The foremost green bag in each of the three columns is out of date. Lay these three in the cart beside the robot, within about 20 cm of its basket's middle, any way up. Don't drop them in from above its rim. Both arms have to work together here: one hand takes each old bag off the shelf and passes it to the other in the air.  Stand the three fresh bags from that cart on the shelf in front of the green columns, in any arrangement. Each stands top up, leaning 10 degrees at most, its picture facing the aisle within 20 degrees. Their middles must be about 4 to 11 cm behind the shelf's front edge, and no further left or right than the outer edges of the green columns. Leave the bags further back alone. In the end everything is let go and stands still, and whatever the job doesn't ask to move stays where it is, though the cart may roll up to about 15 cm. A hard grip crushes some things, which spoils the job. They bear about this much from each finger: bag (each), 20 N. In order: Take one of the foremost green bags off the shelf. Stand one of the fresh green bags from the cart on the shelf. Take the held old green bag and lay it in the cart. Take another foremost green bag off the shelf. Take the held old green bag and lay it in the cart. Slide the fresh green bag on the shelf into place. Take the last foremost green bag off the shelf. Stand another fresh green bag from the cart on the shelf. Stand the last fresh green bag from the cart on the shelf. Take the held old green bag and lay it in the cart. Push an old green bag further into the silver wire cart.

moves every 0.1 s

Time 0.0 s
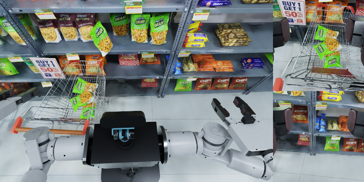C559 R615668339493538592600501507101e672691244 L358665350495562578600502504102e416636217

L514501526501503500493
L527505552501506499493
L532508558500508498487e468475510
Re509492512 L532509558500508498487e462473513
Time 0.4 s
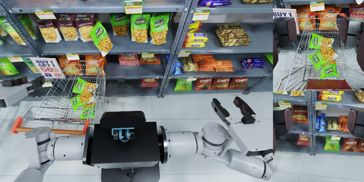C559 R615667339494538592600501506101e672691244 L367664371502560580600502496083e408628221

Re510491514 L534508558500508499487
L533508558500507499487
L532509558500507498487e467468535
L532509558500507498487e463468540
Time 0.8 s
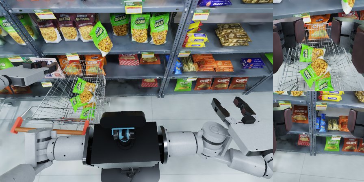C559 R615667339493538592600501507101e674689247 L381666398512559580599501484055e395615234

Re507493510 L532510558500508498487
Re507493510 L531513558500507499487
L530519557501507498487
L529525556502507498487e453485556
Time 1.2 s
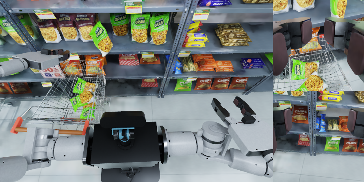C559 R615667339493538592600501507101e675688249 L394670425522556580596502473027e378604255

L526531552502506497487
L526535548503506497490
L523541545503506496500
L522546542503506495500
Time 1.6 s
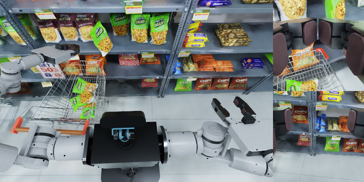C559 R615667339493538592600501507101e675687249 L402682449530549582593503464015e349609281

L520549540504505495500
Re503497505 L519552538504505495500
Re503497505 L517553538504505494500
L516555538503504495500
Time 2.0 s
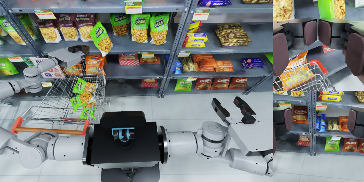C559 R615667339493538592600501507101e676687250 L412702466540540583590501456015e315640312

L511554534501502497500e488556549
L511550529500502498500
L513539524
L515537521
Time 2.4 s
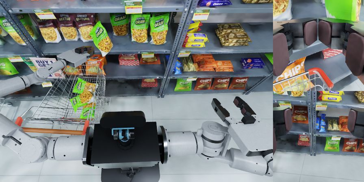C559 R615667339493538592600501507101e676686250 L416716480542536583589498455015e316652328

L521523506
L525509491
L528503488
L529502490
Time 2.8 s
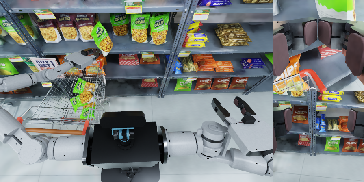C559 R615667339493538592600501507101e676686250 L425721480542536583589500455015e325646336

L529502491
L529502492
L528502494499494501500
L528502496499488501500
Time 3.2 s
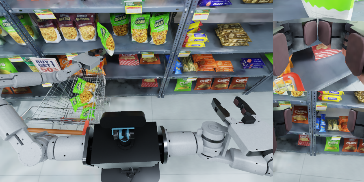C559 R615667339493538592600501507101e676686250 L437720479536537586592499461015e342636342

L531500494500487501500
L528503495500486501500e582473512
L525503496500486502500e580483508
L521504496500485501500
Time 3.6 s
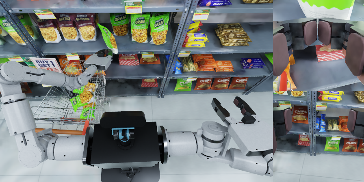C559 R615667339493538592600501507101e676686250 L446722479515537592599500484015e376624348

L522503496500486501500
L522502497500486501500
R492504527494498499500 L499496484500492500500
R484508553488496498500 L478492468
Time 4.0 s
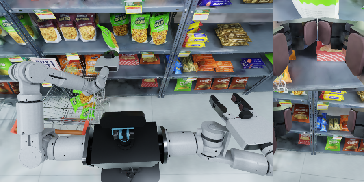C559 R612667347492542590600501509101e675681251 L452720474502538593600499499015e397619344

R482512560485496498500 L458487469498503504500
R482512560485496499500 L455484472495507508500
R482513560485496498500 L448478476491512513500
R481513559485496498500 L444473478489517517500e463460408
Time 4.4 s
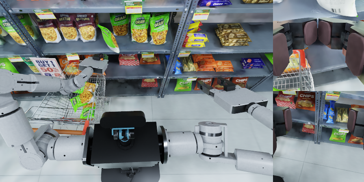C559 R603671373488560579599499516101e670657254 L434715460510550586597514481015e381606322

R478514557488496498500 L437475476490518518500
R474515556491495498500 L439488470488517516500
R469515551494494498500 L445503464488517514500
R465516548497494498500e479458530 L449512461489516514500
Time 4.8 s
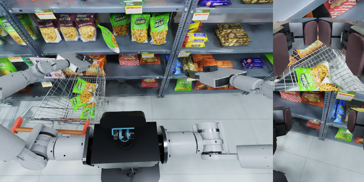C559 R588676397483568571597498525101e662633266 L412713445519569570581530450015e367601298

R461516543500493499500e483468527 L452521458489516513500
R460515539503492499500 L455523458489516512500e472507490
R456516534506492499500 L456525457488515512500
R453517531507492499500 L456525458488515513500
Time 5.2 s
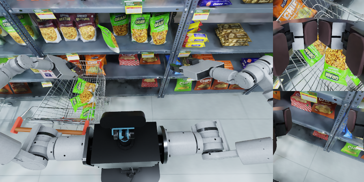C559 R568680413475563574593495536101e655623276 L395724425520584551558532425015e359603293

R452517529508491499500 L457526457488515513500
R451517529509492500500 L457527457489516513500
R452518529509492500500 L458528457489516512500e491504506
R452518529509491499500 L458528456488515512500
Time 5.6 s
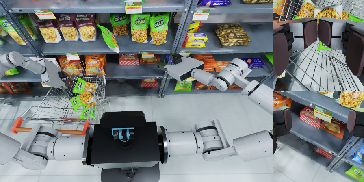C559 R546686426464551578588490547101e643613286 L378735406513594531530526408015e356604295

R452519528509491499500 L460535460489514512500
R453519528509492499500 L463541465491512511500
R451519529509492498500 L469547472494508507500
R455521530509492497500 L475551480497506504500
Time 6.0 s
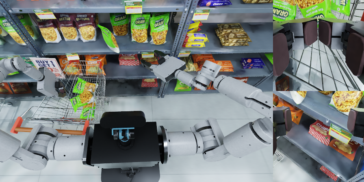C559 R522693437452540579581484557101e609600296 L364752394503598519511519402015e353607301

R456519531510492497500 L481554486499503502500
R456521531510492497500 L485556491
R455521531509492498500 L487557492500500500500
R453521530509492499500 L488558493501500500500
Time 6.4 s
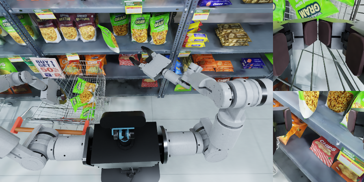C559 R501698450443527578573474563101e572603315 L357775393502598521509521403015e345613309

R452520530509492499500 L488558494501500499500
R452522530509492499500e489531565 L488558493501499499500
R450520530509491500500e501534566 L489558493
R451519530508491501500 L489559492501500499500
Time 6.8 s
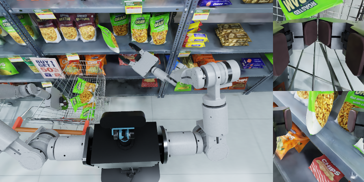C559 R479705463433516573565464567101e564616340 L351800392502597524509523403015e337623320

R472512516504495500500 L494535492e483523514
R494507503e505505510 L500510491
Re507500504 L500501497
L500501497
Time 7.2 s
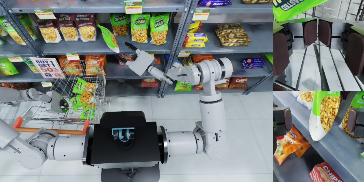C559 R475707465431514571563463568101e563621346 L349806390503597523509523403015e333629324

L500501497
L500501497
L500501498
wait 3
R487504513500503500500 L501515503
R474508526500505500500 L501530507
R473508523e501516519 L501536504
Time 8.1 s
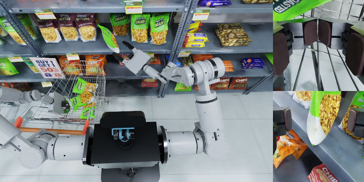C559 R468709472434514574566462565101e559625348 L351814391503597523509523403015e332634330

R478506521e514515524 L502536505
R483503523 L508525507
R482504522 L514515509
R481504522e507518520 L516506513500501497500
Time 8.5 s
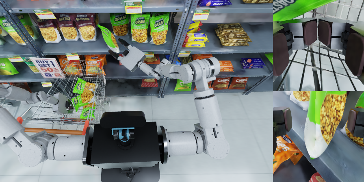C559 R459710481435514574566462565101e560631356 L354823396504597523509523403015e332641338

R481505522e511520522 L516501514501502495500
R483504524 L514499516501502494500
R483505523 L515499516501502494500
R490503512500500500493 L513497517502501494500
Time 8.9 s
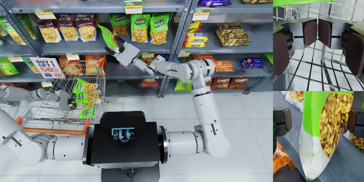C559 R452712491435514575566463565097e562638363 L361822404513596526508525403015e326647336

R497500502500500500493e510505508 L512495515501501494500
R499499500500500500487e514503508 L509489513501501496500
R502499501500501501487 L507483512501501498500
R501500500500501500487 L505481511500501498500
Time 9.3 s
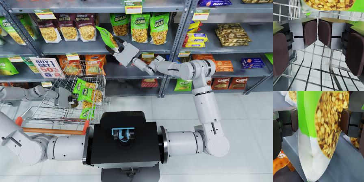C559 R451711491435514575566462565073e565639365 L364817408519595526507525403015e322648333

R500500500500500500487e508502504 L505481512
R499499500500500500487e511503506 L503489508
R501499501500500501487 L501497502
R500498500500500500487
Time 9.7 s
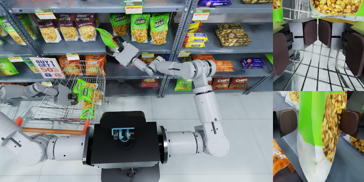C559 R451711491435513575567463564048e566639366 L365813411519594526507525404015e323646333

R500499500500500500487
R502488496500500500487
R506480493500500500487
R516479481501500500493e524479491
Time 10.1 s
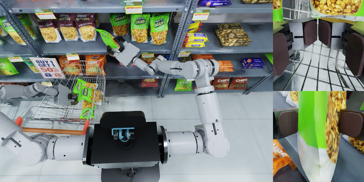C559 R454708487435515575566462565028e569635363 L365813411519594526507525404015e323646333

R526483469501500500487e528474487
R530487463500500501493
R530487462500500500493
R530489462499499500493
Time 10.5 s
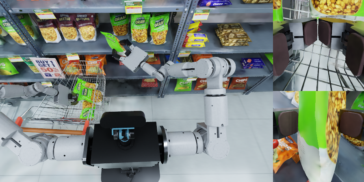C559 R467703472435515574566464565028e580624356 L365813411519594526507525404015e323646333

R531489463499499502490
R535490466495500505490 Le505496502
R538492468491499507490 Le505496502
R541492472488499510490
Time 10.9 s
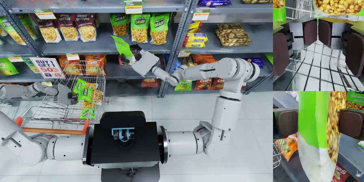C559 R485703459434519572568476569029e600617349 L365813413519594527508526404015e324646333

R545493476486499512490e577501481
R545491478486499513490
R545491479486499513490
R546490478486499513490
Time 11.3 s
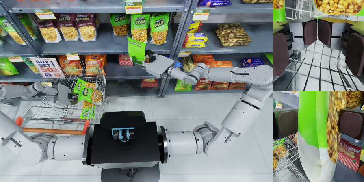C559 R505703449429525566569507572029e632621340 L365813412519594527508526404015e324646333

R547489480486499513490
R547487481486499514490
R550487482487499513490
R533490488493499507490e505490469
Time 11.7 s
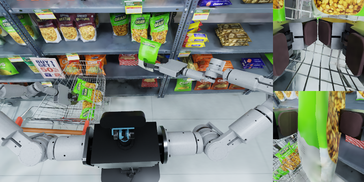C559 R522702441424527559565536568029e653628328 L365813412519594527508526404015e324645333

R515492495e501494485
R502493500
R497493500
R497494500
